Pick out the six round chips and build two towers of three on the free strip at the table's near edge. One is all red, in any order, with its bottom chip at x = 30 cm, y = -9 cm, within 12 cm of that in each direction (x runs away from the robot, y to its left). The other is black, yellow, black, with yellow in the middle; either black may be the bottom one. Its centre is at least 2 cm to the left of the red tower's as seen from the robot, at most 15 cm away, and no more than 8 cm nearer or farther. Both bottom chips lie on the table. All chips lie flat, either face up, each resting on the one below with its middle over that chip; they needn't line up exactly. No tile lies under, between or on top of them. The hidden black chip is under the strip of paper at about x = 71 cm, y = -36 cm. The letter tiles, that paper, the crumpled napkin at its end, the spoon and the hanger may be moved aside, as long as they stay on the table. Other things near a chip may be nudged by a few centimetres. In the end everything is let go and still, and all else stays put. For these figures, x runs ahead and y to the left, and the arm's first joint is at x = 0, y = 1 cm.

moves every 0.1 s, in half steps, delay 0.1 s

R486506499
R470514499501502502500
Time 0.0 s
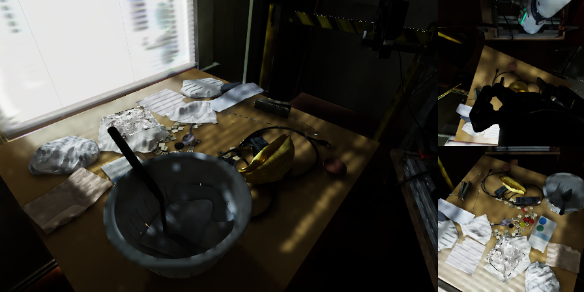C539 R592552394506598483467486407088e677461329

R443526498
R420536494504506502500
R421536493503506500500
R415538493504506499492
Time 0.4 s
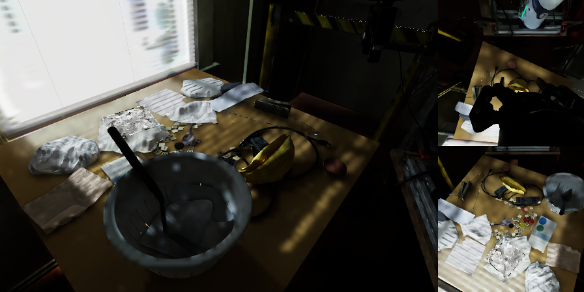C539 R586555394505599485467487406088e673459331

R412538495503508500492
R404538497503508500493
R399538498503510500500
R395538499503510500500
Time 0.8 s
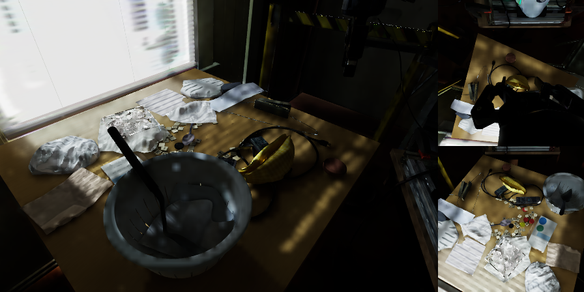C539 R575561393504599487465489407079e665457335

R393540501503508500500
R393540501503508500493
R393540501504508499493
R393540501504510499494
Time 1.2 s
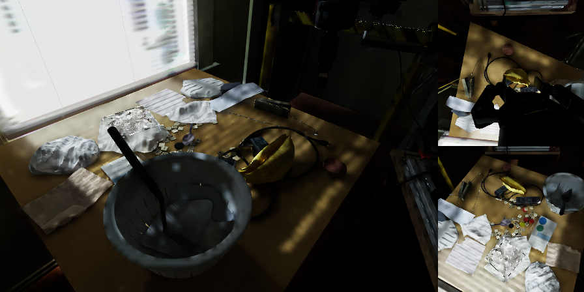C539 R562568392503599488463490408075e653456340

R392540499504510502500
R392542499504510502500
R393542501504508502500
R393542501503508500492
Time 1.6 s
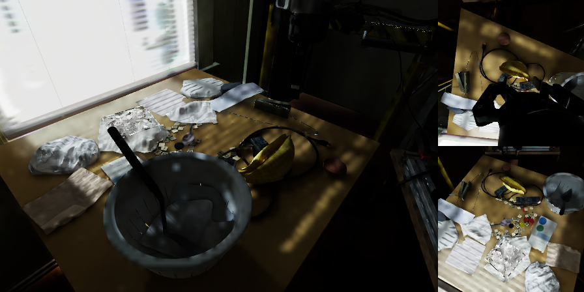C539 R548574391503600491461493408072e640456343

R392542499503508500492
R389542499503510500494
R389544499504510502500
R389544499504510502500
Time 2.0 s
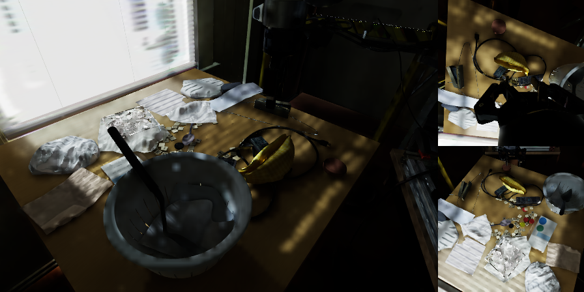C539 R535580390502600493458494409064e627459346

R389544499504508502500
R389544499504508502492
R389544499503510503492
R389544499503510503493
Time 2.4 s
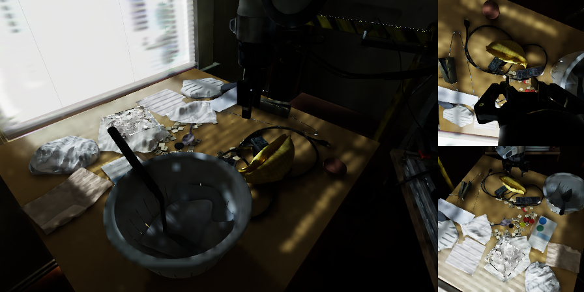C539 R522587390502600495456497410060e615463348

R389544499503510503500
R388544497504510502500
R388544497504508502500
R391544498504508502493
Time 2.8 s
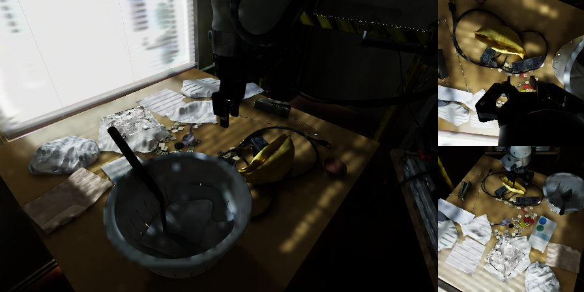C539 R508593389501600497453498412056e604470349

R399540498503508503493
R412534501501508502494
R425526501501508502500
R438520500501506502500
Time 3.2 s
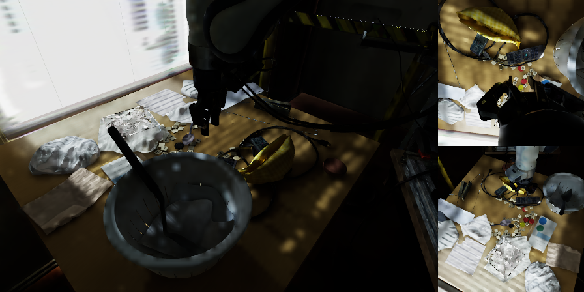C539 R497599388500600499452500412049e594477350

R455510499
R463508497
R468504496
R469504495
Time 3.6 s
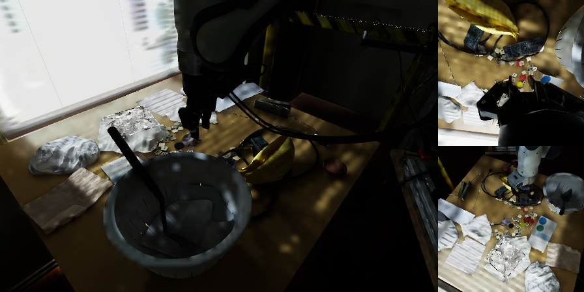C539 R491602389500600500451500413049e590481350

R471504493
R472506492499506498500
R472506492499506498500
R478504492499506498500
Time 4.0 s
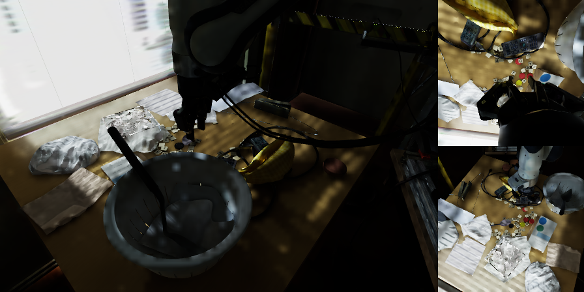C539 R488603389499600501451500413049e588483351

R482502494
R488498495
R492496496
R493494495
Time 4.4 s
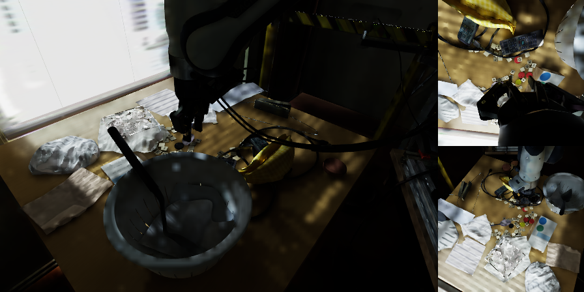C539 R486604389499600501450500413049e587484351

R493496495
R493496495
R495498497
hold
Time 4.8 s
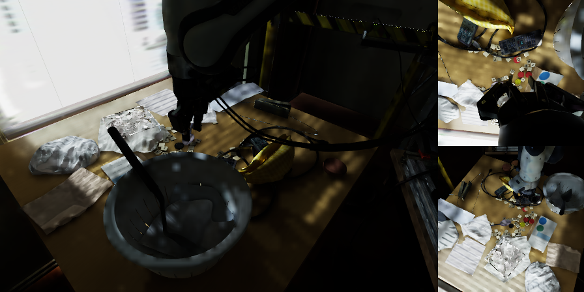C539 R486603388500600500449500414049e587485351

hold
hold
hold
hold
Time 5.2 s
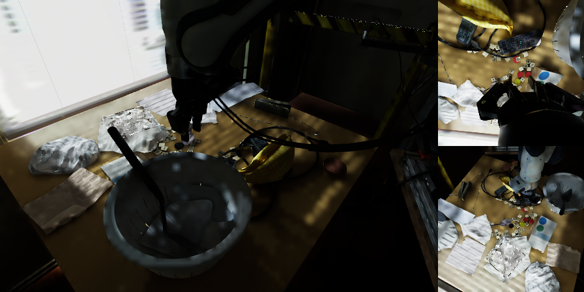C539 R485603388500600500448500414049e586485351

hold
R503510497500496500500
R506520492500492500500
R510544484500482500493
R515560477500474500493
R512554480500476503494
R511552483501474504500
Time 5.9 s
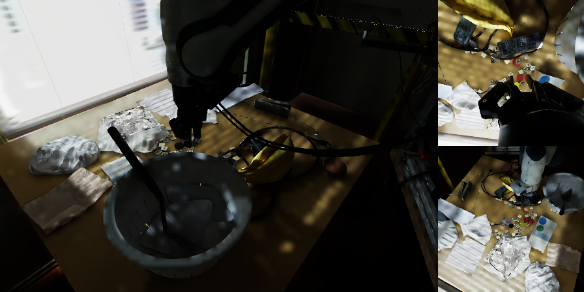C539 R486608386502600500453500412042e585487350

R510544484501476504495
R511540485501476504495
R511534485501478504500
R509530489501480504500
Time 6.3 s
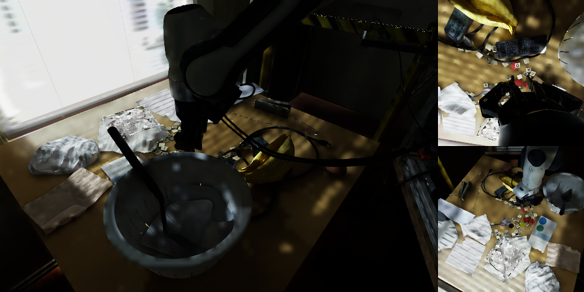C539 R487615383502600499461500408037e583489350

R508520494501482504500
R506518495501484504500
R506516495502484506500
R506518495502484506500
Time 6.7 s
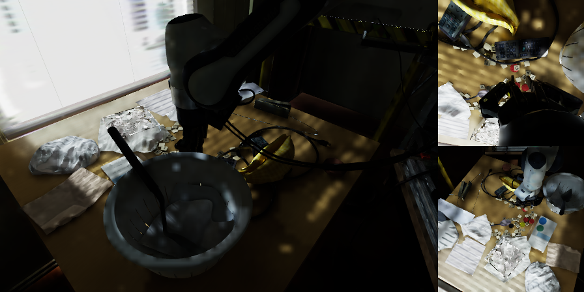C539 R488618382502600499465500406037e583490350

R508520494503484503500
R509518495503486503500
R506512498503488503500
R506508500503490503500
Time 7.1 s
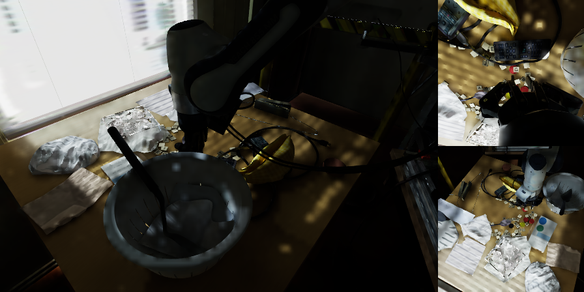C539 R489621380502600499468499405037e582490350

R504504502502490506500
R504502502502490506500
R504502502501490504500
R506500500503490503500
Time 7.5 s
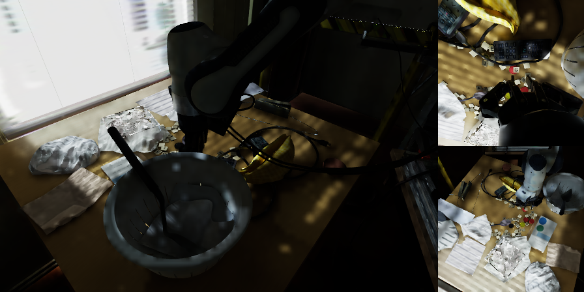C539 R488622380501600499469500405037e582491350

R506500500503492503500
R506498500
R506494500
R506492500
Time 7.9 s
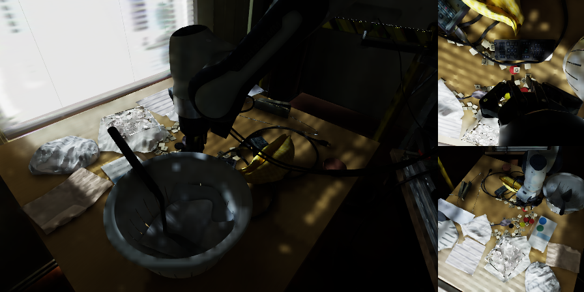C539 R489623380500600500473500404037e582491351

R503490500
R503492500
R502496499
hold
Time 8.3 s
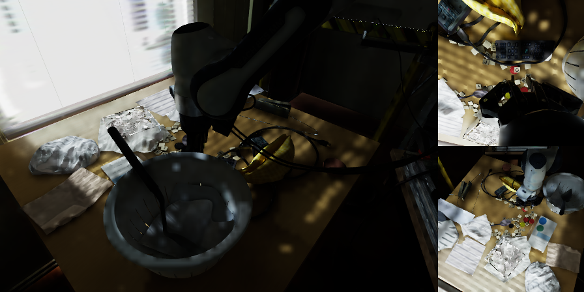C539 R489621381499600500473500404037e583490351

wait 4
R512510498
R524518498
R524524498
R517526499
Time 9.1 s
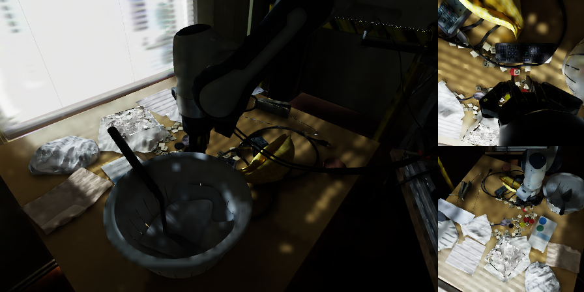C539 R491623380500600500473500404037e583489351

R508524501
R501524502
R497520503
R494522502
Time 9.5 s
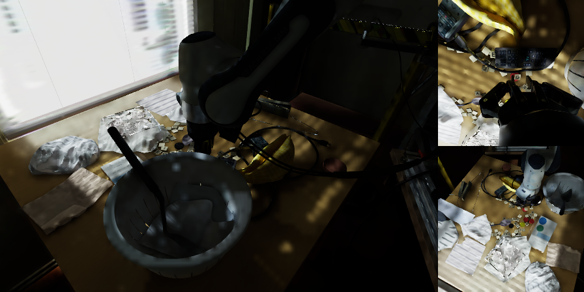C539 R494626380501600500473500404037e583489351

R493526504
R491526505
R491528505
R490530503
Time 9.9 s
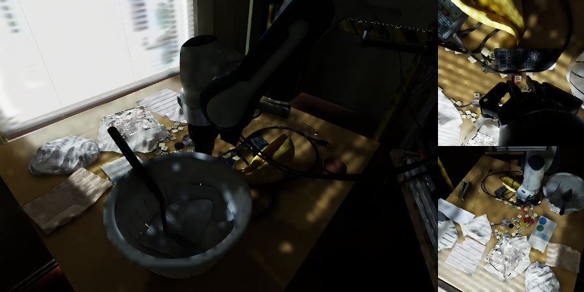C539 R494627380501600500473501404037e583490351

R490528503
R488524505
R488518505
R487514506
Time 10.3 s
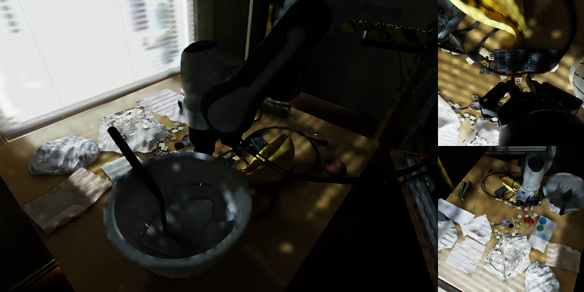C539 R494630380501600500473501404037e582491351

R487512506
R487510506
R488510505
R487510503
R488508502
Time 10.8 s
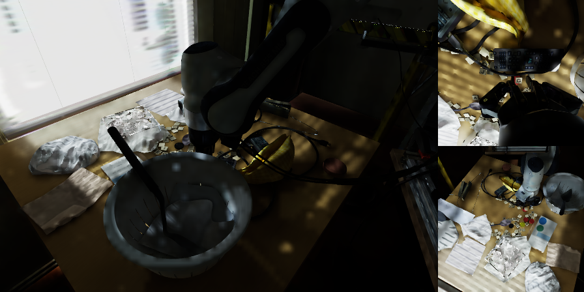C539 R494630380500600501473501404037e582492351

R490506501
R493504501
R497504500
hold
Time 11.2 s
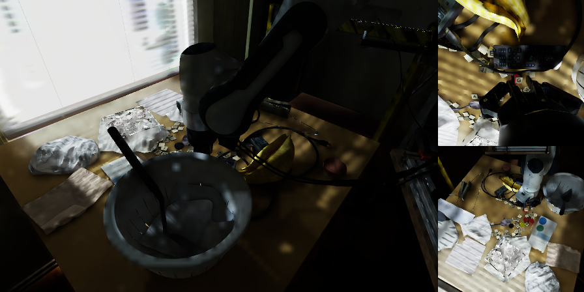C539 R492631380500600501473501404037e581493351

R503504497
R503506497
R503508497
R503512497
R503514497
R503514497
R503514497
R503514497
R503514497
R503514497
R503514497
R503514497
R503514497
R503512497499502498493
R503512497499502498493
R503510497499502498489
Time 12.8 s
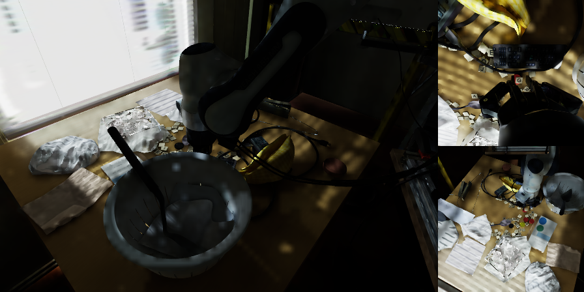C539 R492631381499600501473501404033e581493352

R505510493499500498495
R505508493499500498491
R506508492499500498495
R506506492499500498491
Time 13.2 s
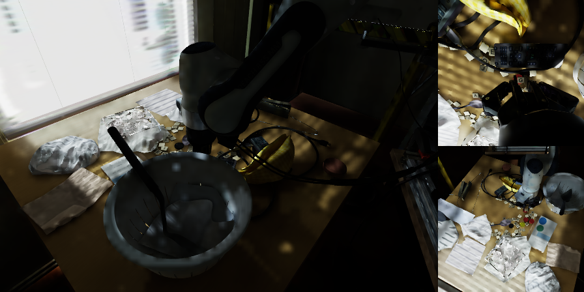C539 R492631381499600501473501404023e581493352

R508506491499500498495
R509506492499500498480
R509506492499502498482
R509506492499502498482
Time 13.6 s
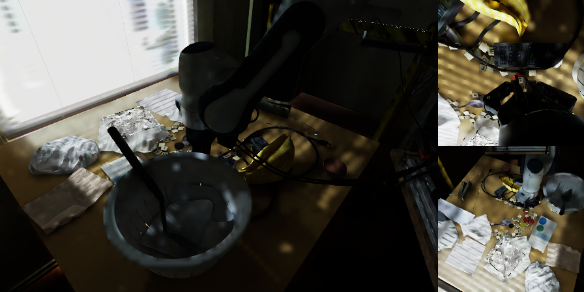C539 R492631381499600501473500404017e581493352

R509506492499502498482
R509506492
R509506492
R509506492
R509506492
R509506492
R509506492
R509506492
R509506492
R509506492
R509506492
R509506492
R509506492
R509506492
R508492494
R508478494
R509470511
R509460526
R511460548
R513460565
R514466572
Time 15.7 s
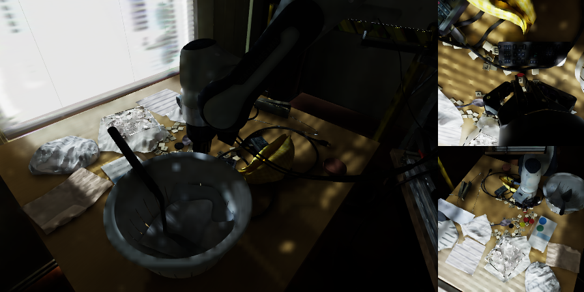C539 R492630385499600501473500404017e581493353

R511470572
R507474549
R504482541
R501488533
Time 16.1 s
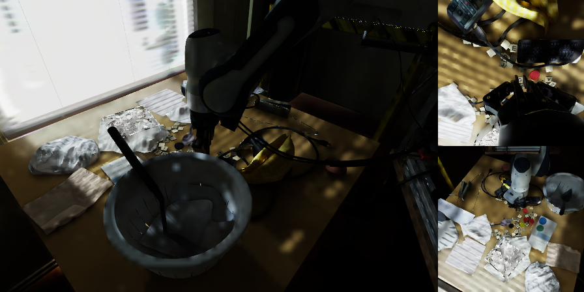C539 R493628395499600500472500404017e582493358

R499492527
R501496526
R499496524
R500500518
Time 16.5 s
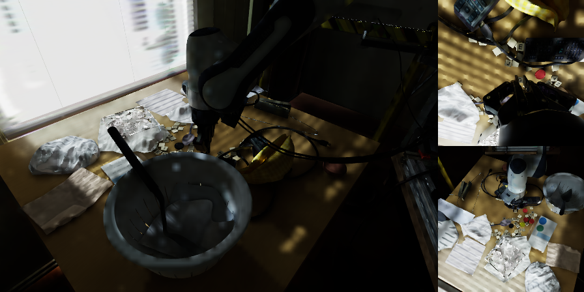C539 R494629399499600500472500404017e582494359

R499502514
R499500508
R497500505
R495500504
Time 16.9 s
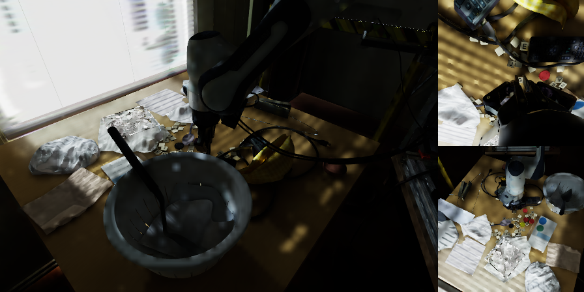C539 R494631400499600500472500404017e581496360

R495498504
R495494504
R497494505
R498494504
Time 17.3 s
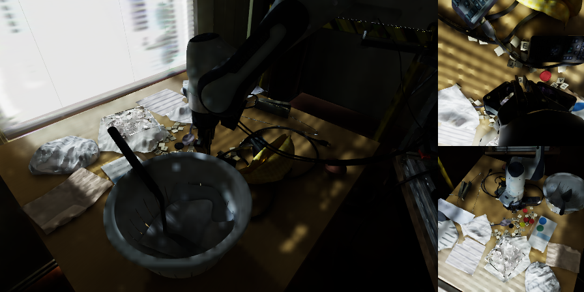C539 R494632400499600500472500404017e581497360

R498494504
R498494504
R498494504
R498494504
R498494504
R498494504
R500494503
R501494502
R502494499
R502494499
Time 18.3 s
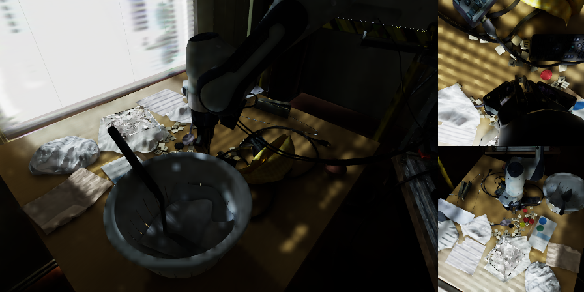C539 R493632401499600500472500404017e581497361

R500496497
R500496497
R500496497
R502498499
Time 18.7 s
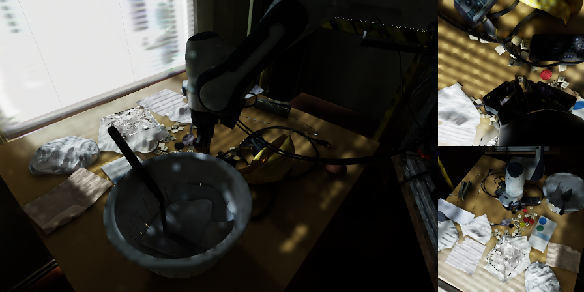C539 R493631401499600500472500404017e581497360

hold
hold
hold
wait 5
R502498499500500500518
